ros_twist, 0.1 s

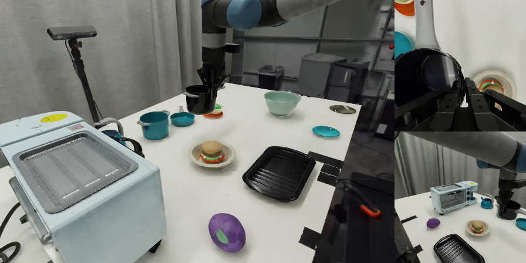R 659 -167 196, 3 -1 -100, -98 20 -3, 5. Camera 286 491 442, 49 -74 -46, -84 -55 -3

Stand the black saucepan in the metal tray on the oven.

twist: {linear: {x: 0.003, y: 0.255, z: 0.138}, angular: {x: 0.01, y: -0.01, z: 1.04}}
gripper: {position: 0.000}
